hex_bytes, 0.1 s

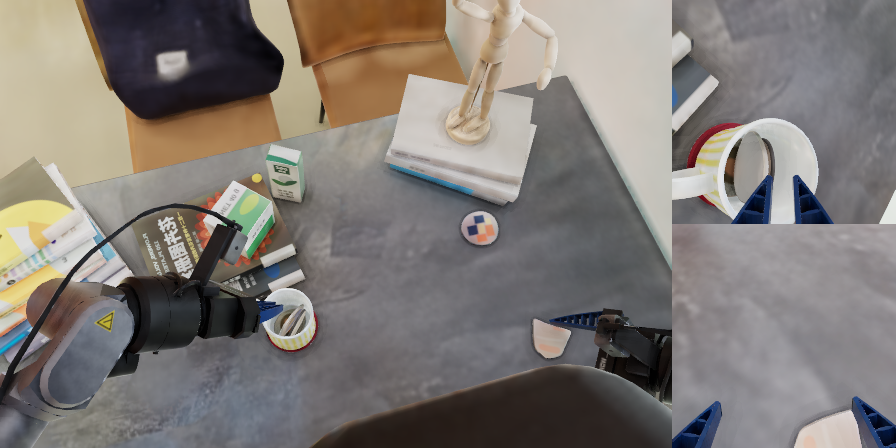R 329 827 143, -69 66 29, 39 1 92, 77. L -93 767 190, 64 73 26, 75 -52 -40, 12. Camera 902, 0 92 39, 100 0 0

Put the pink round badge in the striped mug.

74E85B7B57F27657FE3DC83783474D7F780A7EED75
